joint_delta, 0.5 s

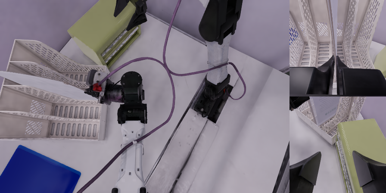R joints -18 119 117 -83 -74 -91, 439 -280 262, 31 91 -27, 95 -29 11, 68. L joints -57 118 82 24 -81 -15, 406 -2 214, 91 41 -4, 41 -91 7, 3. Camera 150 21 736, 14 -21 -97, -85 -53 -1

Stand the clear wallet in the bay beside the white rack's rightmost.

L497506477499488477497
